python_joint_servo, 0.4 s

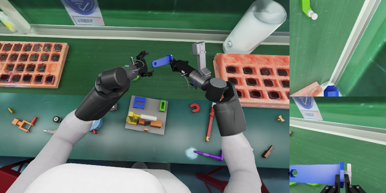R joints 13 35 -14 -98 47 39 13, 554 -151 197, 72 56 -42, 48 -83 -27, 7. L joints -33 11 38 -108 -133 -54 62, 504 -35 253, 65 -44 -61, 75 31 58, 70. Camera 142 -32 841, 33 1 -94, 4 -100 0
right.servo_j([0.229, 0.611, -0.237, -1.713, 0.818, 0.687, 0.220])
right.gripper.move(0.007)
left.servo_j([-0.580, 0.197, 0.665, -1.886, -2.330, -0.936, 1.085])
left.gripper.move(0.070)

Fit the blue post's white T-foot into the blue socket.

right.gripper.move(0.000)
left.servo_j([-0.611, 0.189, 0.690, -1.873, -2.381, -0.954, 1.107])
